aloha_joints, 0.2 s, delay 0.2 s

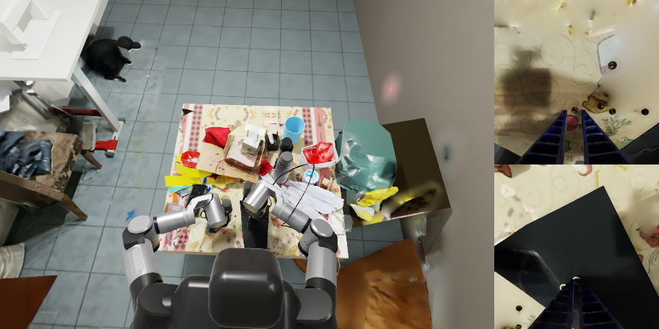R joints -63 -26 56 -76 -60 87 2, 373 -56 17, 0 0 -100, -57 -82 0, 8. L joints -60 41 -66 -99 64 82 -24, 322 96 13, 0 0 -100, 71 -71 0, 19. Camera 74 -24 1274, 42 1 -91, 3 -100 1
[-1.044, 0.724, -1.152, -1.720, 1.111, 1.428, -0.428, 0.18, -1.103, -0.450, 0.976, -1.330, -1.048, 1.524, 0.036, 0.08]

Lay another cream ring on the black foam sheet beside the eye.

[-1.042, 0.724, -1.152, -1.718, 1.109, 1.426, -0.425, 0.04, -1.102, -0.450, 0.976, -1.329, -1.048, 1.524, 0.035, 0.23]
